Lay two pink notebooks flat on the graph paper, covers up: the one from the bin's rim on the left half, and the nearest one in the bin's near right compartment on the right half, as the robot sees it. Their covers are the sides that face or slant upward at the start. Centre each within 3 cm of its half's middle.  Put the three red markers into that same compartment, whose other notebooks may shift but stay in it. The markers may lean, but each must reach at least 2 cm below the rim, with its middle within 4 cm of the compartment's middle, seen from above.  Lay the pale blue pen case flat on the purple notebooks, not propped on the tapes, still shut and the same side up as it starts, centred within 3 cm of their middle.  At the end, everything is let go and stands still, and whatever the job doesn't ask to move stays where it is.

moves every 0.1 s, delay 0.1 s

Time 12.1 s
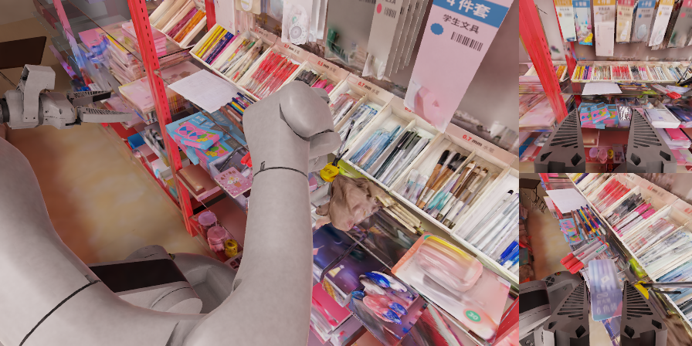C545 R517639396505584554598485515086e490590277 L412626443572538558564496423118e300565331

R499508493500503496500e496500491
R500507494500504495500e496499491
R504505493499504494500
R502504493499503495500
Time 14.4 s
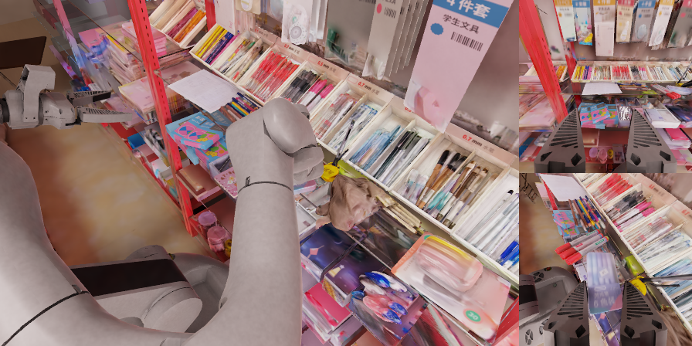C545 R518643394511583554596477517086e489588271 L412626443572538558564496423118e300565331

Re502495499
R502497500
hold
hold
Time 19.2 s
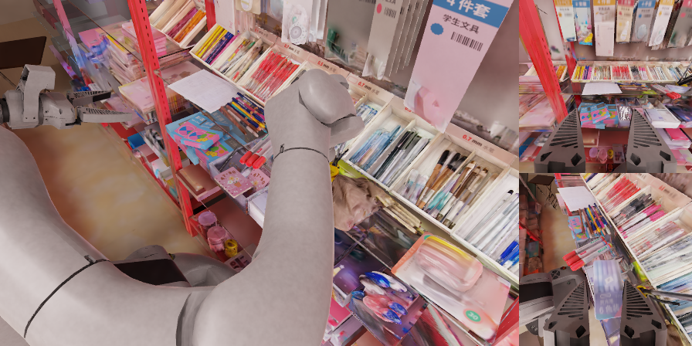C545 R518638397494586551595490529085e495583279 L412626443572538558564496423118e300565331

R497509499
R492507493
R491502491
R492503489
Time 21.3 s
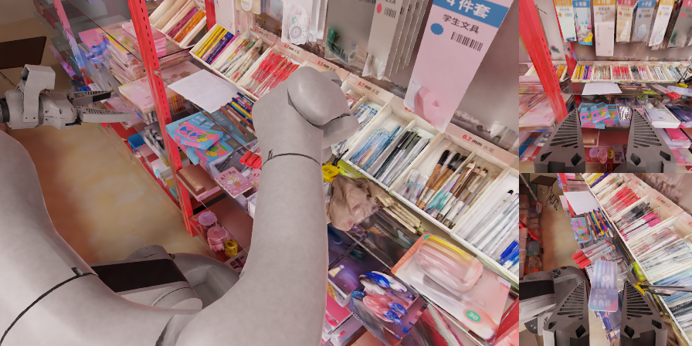C545 R515633392497585553594485529086e492580271 L412626443572538558564496423118e300565331

R495504483508494488500
R494507479508493487495
R492510476507493488495e460485454
R486517475507492488494e446528460
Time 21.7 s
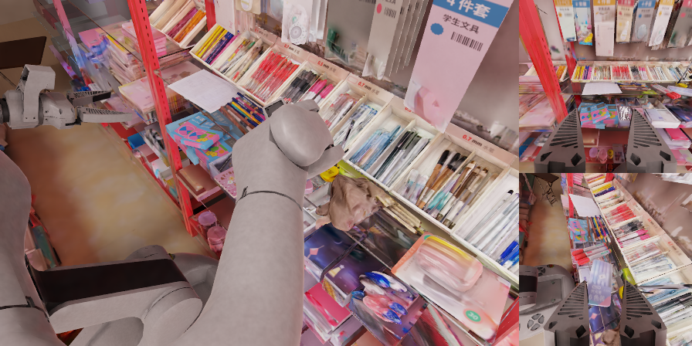C545 R516629389507577564588465532082e484574256 L412626443572538558564496423118e300565331

R484519472509491486495e431552460
R483519466511491484494e418559458
R486520459512492483500e410553457
R488522456511493483495e413539461
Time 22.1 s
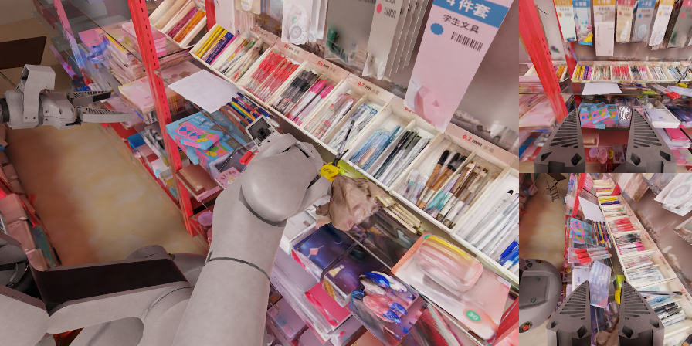C545 R515628386513566574576445536074e470584248 L412626443572538558564496423118e300565331

R486523462510493486500e427524471
R487519479510493490494
R495510491511494488500
R496509494511494487494
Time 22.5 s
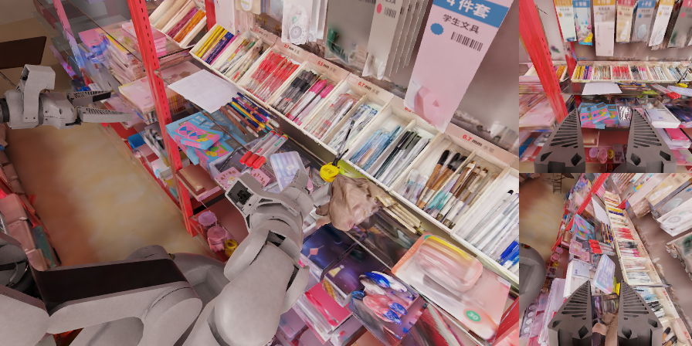C545 R512635374519551584558425533067e447594238 L412626443572538558564496423118e300565331

R496508496510493488500
R497507496510493487495
R500504497511493486500
R500504498511493487494
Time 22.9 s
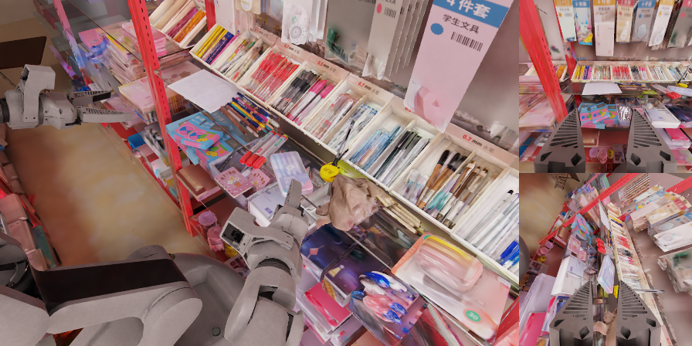C545 R512641371519533592537410525059e442599240 L412626443572538558564496423118e300565331

R501503498511493486500
R501501499511493486495
R501500499510494488500
R502498500508496492500
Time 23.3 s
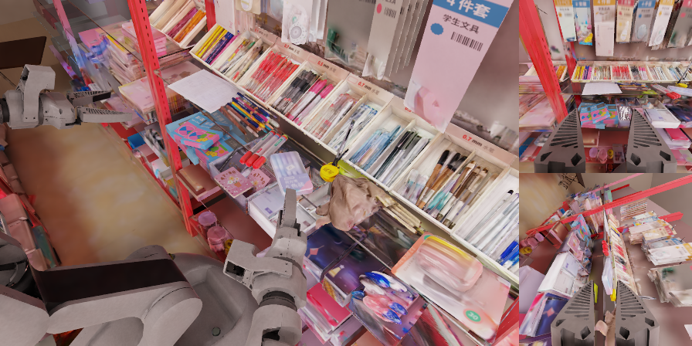C545 R512644369514517597517403515051e443605246 L412626443572538558564496423118e300565331

R502498501507497493500
R501499501507496492500
R501500500507496492500
R502499500507496493495
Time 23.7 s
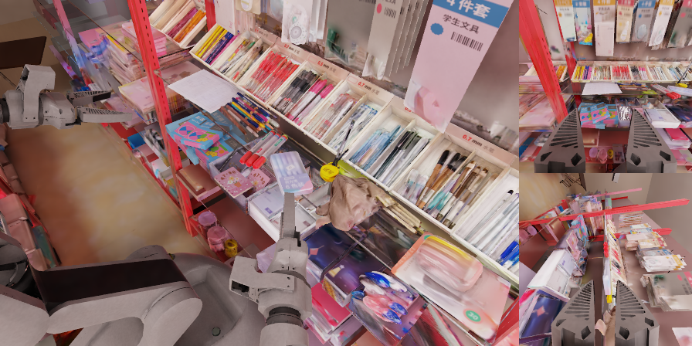C545 R512646368511509599507401508051e445609250 L412626443572538558564496423118e300565331

R501499501506497494495
R502497502503498496500
R501496502
R500497502
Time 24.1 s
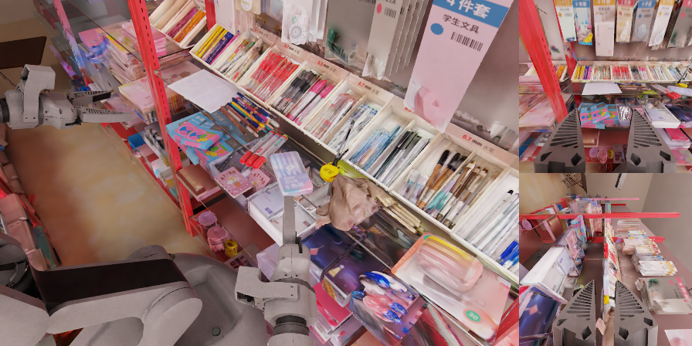C545 R513647368508503600500400503046e448611254 L412626443572538558564496423118e300565331

R499498502
R499498502
R499498501
R499499501
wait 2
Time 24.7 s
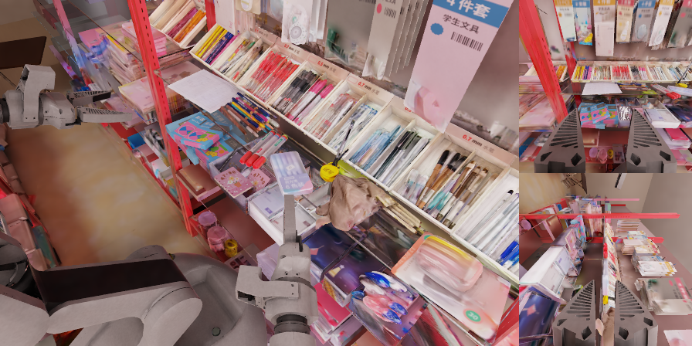C545 R513646369508502600499400503046e448611254 L412626443572538558564496423118e300565331

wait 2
R500500509
R500499519
R502497524
R503496523
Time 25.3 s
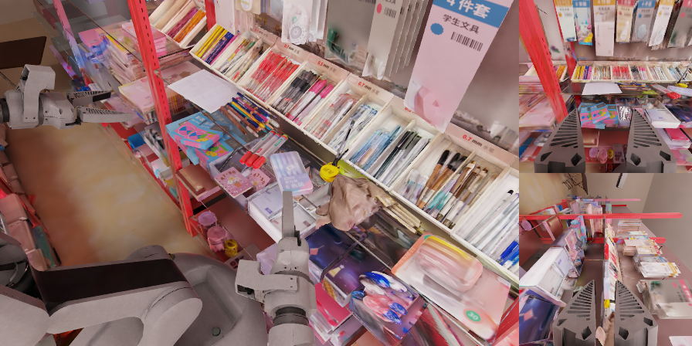C545 R512647374507503600499400503046e449613257 L412626443572538558564496423118e300565331

R503496517
R503495513
R502497512
R502497510
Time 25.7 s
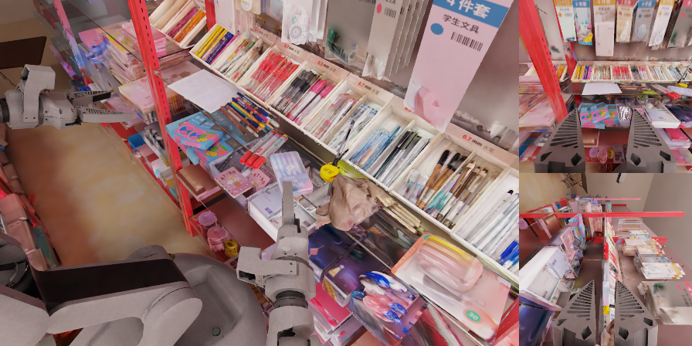C545 R513647379507503600499400503046e450614259 L412626443572538558564496423118e300565331

R502497505501501501495
R502497502501501501495
R501499501501500500490
R501499501500500500490
